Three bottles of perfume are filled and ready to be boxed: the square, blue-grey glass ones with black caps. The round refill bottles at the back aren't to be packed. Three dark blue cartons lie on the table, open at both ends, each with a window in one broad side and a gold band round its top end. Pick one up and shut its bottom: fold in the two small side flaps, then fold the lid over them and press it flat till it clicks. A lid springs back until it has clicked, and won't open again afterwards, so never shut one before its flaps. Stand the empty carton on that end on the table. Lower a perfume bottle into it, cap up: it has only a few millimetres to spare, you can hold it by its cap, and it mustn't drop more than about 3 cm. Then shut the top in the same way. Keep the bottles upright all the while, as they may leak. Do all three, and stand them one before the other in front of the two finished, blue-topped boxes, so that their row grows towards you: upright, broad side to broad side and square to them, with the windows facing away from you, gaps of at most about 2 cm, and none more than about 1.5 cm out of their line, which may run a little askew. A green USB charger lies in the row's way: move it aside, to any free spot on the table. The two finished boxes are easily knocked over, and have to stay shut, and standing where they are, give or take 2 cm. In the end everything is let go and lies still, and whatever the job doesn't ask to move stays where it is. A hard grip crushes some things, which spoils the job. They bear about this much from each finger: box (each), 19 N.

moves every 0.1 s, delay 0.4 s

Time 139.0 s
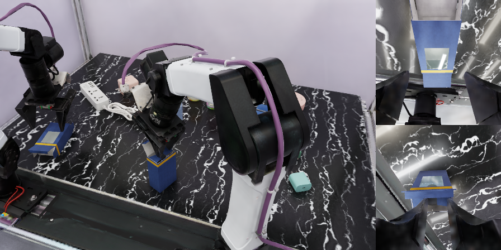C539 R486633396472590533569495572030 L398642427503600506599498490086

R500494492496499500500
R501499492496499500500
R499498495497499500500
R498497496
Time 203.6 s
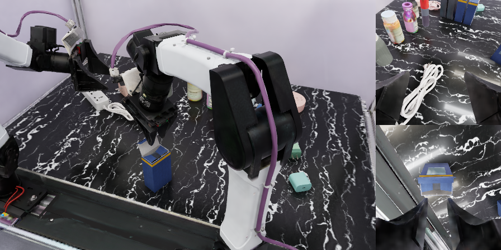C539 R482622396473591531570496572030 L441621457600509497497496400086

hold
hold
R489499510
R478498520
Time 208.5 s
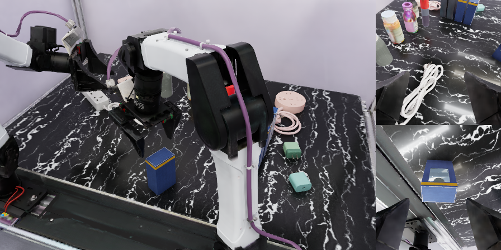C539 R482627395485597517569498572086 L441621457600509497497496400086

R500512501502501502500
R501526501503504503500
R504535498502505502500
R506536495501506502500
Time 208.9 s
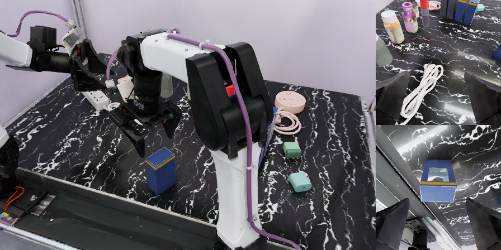C539 R482627395486598517569497573086 L441621457600509497497496400086

R505525498502505502500
R504518499503505502500
R502508501503504503495
R501503502503504503495
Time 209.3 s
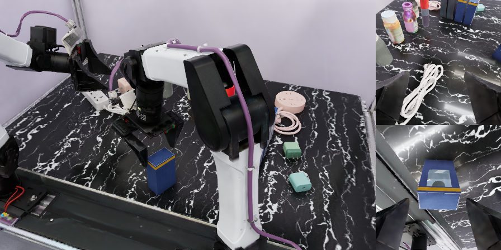C539 R484636393488598515569497572086 L441621457600509497497496400086

R501500503503504503490
R501501502502504502490
R502501500502504502490
R503502500501504502490
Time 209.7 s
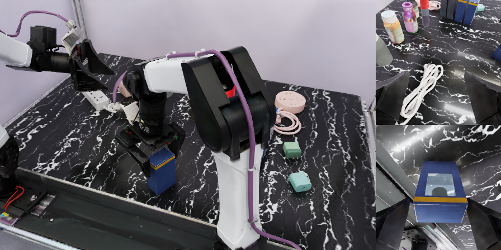C539 R484640392488598516569497572082 L441621457600509497497496400086

R502501500501504501490
R500500501501502501490
R500500501500502501491
R501501500500501500494
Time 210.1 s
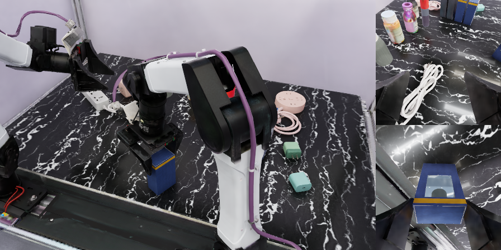C539 R484641392487598517570497571069 L441621457600509497497496400086

R501501500500501500495
R501501500500500500495
R501489500500501500505
R501477501500503500500
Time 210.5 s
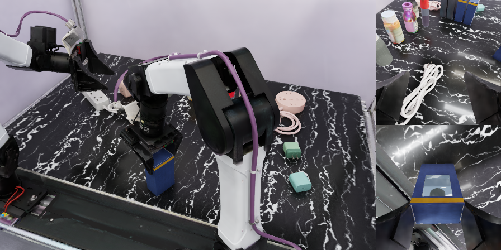C539 R484640392487597518571497570062 L441621457600509497497496400086

R514477501500511500500
R525477502500518500500
R536483503501523500500
R541488501500525499500
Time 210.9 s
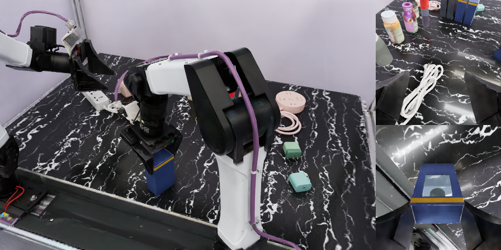C539 R485640392487597518572497569062 L441621457600509497497496400086

R542495497498525498500
R542500495496525498500
R542500495496525498500
R541500496497526499500
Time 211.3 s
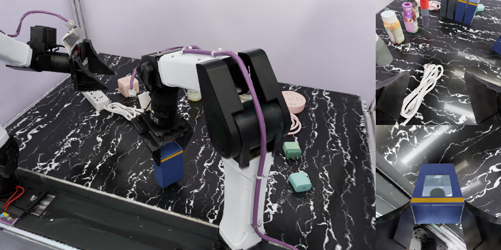C539 R493634394489597524585497553062 L441621457600509497497496400086

R541499497498526499500
R540498498498525499500
R540499500498525498500
R539499500498525498500
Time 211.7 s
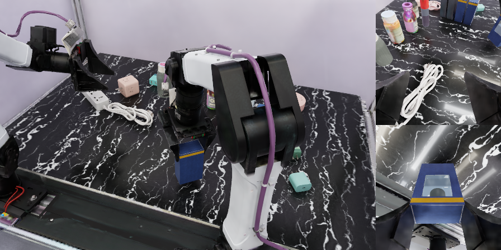C539 R506634394496597524596497528062 L441621457600509497497496400086

R539500500497526499500
R539501501497526499500
R527501499497518499500
R523501501497516499500
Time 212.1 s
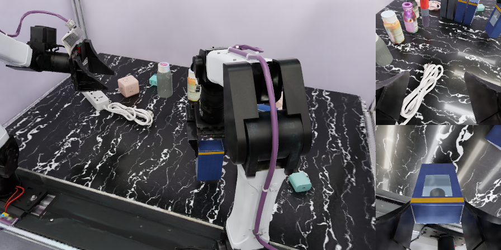C539 R519634396502597525600498501062 L441621457600509497497496400086

R519502503497514499500
R521502505497514499500
R518502505497511499500
R515500508498509499500
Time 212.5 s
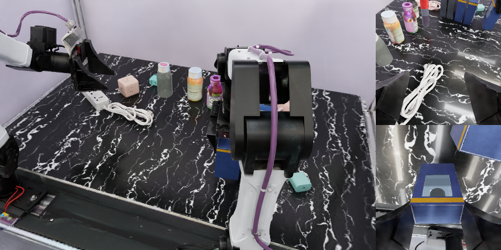C539 R529634396508597524597498478062 L441621457600509497497496400086

R512498510499507499500
R511497511499507499500
R512498511499507499500
R510498510499506499500
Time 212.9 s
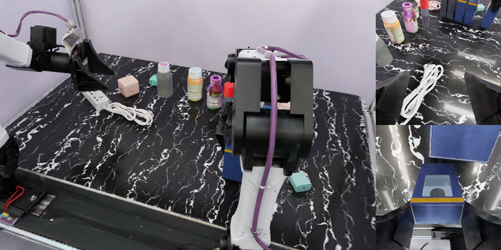C539 R534635396510597521594497466062 L441621457600509497497496400086

R509499510499505499500
R509499511499505498500
R509499511499504498500
R507498510499503498500
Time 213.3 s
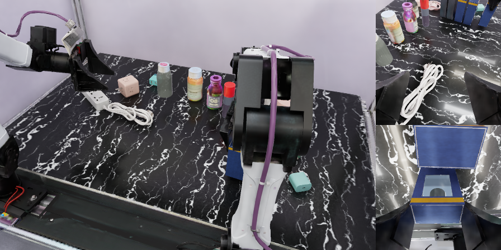C539 R537636397511597520591498459062 L441621457600509497497496400086

R506497508
R504497507
R503497507
R503497506
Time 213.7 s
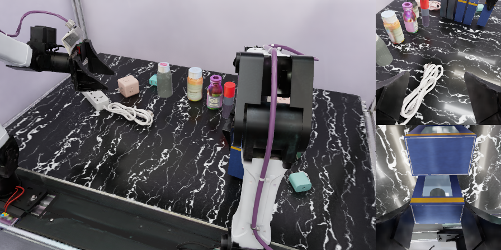C539 R538636399512597519590497456062 L441621457600509497497496400086

R503497507
R503498505
R502499501
R500500498
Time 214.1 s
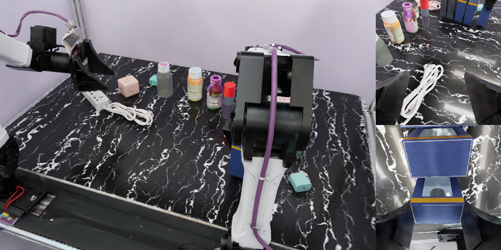C539 R539636399513597519589497455062 L441621457600509497497496400086

R500500497
hold
hold
hold
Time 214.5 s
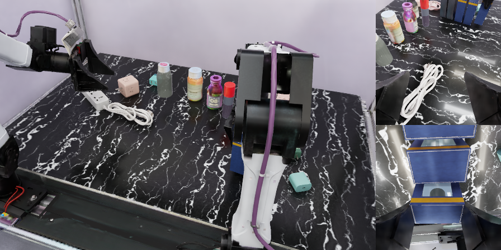C539 R539635401514597519589496455062 L441621457600509497497496400086

hold
hold
R501502503501498500500
R503504505501497500500
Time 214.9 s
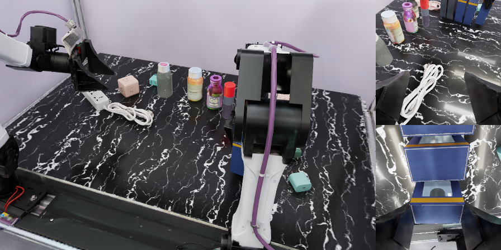C539 R539636400514597518589495455062 L441621457600509497497496400086

R504506506501497500500
R505507508502497500500
R504507508503497500500
R503507507503497500500
R501508506502497501500
R500510504
R500512501
R499513499
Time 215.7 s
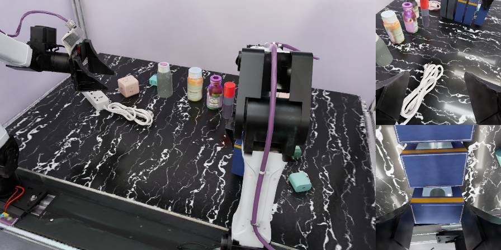C539 R541637401514597518589495455062 L441621457600509497497496400086

R498511499
R498511497
R498509497
R498509497
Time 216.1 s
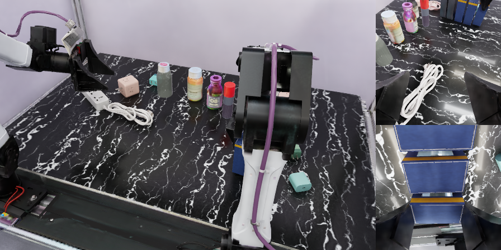C539 R541638403514597519590495456062 L441621457600509497497496400086

R497509496
R498509496
R497507496
R498504499
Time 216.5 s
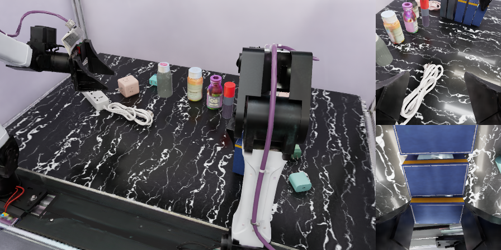C539 R541638403514597519590495456062 L441621457600509497497496400086

R498501500500500501526
R498501500500500500526
R499501499500500500520
hold
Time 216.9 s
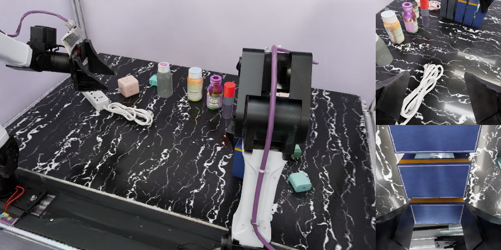C539 R541640402513597519590496457062 L441621457600509497497496400086

hold
hold
hold
R498484494497500500500
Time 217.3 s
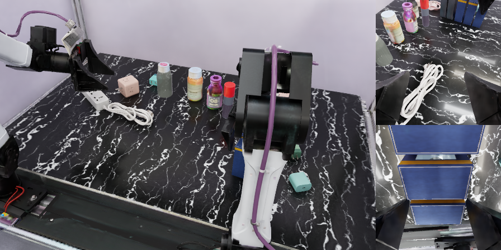C539 R541641402513597519590496457086 L441621457600509497497496400086

R497469488495500501500
R498454489495500501500
R499444494
R500441500501500500500
R500442503503500499500
R500458500
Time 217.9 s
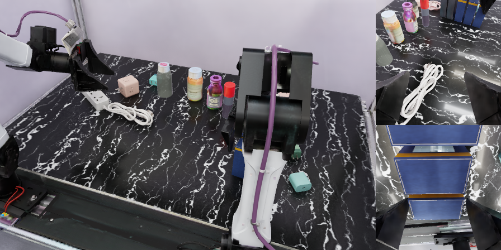C539 R541637400512598515590495457086 L441621457600509497497496400086

R499474497
R499489492
R499492493
R500491496
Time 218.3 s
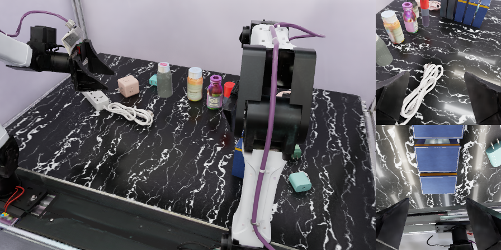C539 R541621404513597520590497457086 L441621457600509497497496400086

R500491498
R500492499
R500493501
R501496500
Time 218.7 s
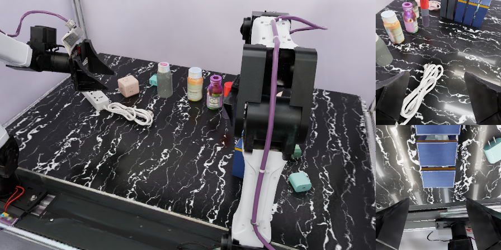C539 R541620402513598518590496457086 L441620457600509497497496400086

R501497500
R501498501
R500498501
hold
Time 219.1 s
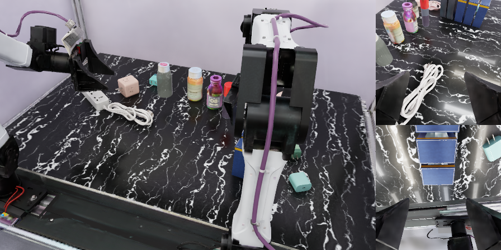C539 R541619402513598518590496457086 L441620457600509497497496400086

hold
hold
hold
hold
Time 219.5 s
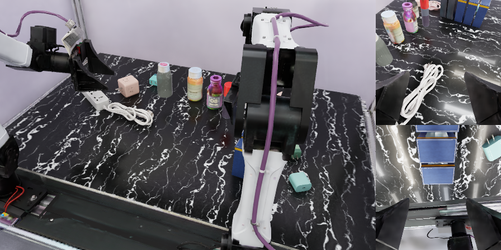C539 R541618402513597518590496457086 L441621457600509497497496400086

hold
hold
hold
hold
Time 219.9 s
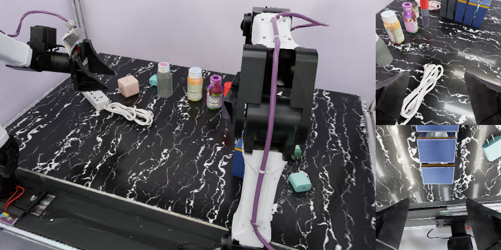C539 R541618402513597518590496457086 L441621457600509497497496400086

hold
hold
hold
hold
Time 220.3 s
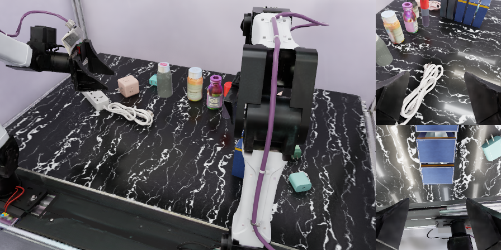C539 R541618402513597518590496457086 L441621457600509497497496400086

hold
hold
hold
hold
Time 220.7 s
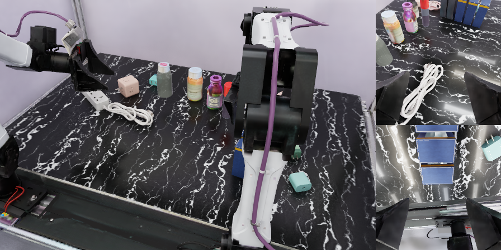C539 R541618402513597518590496457086 L441620457600509497497496400086

done
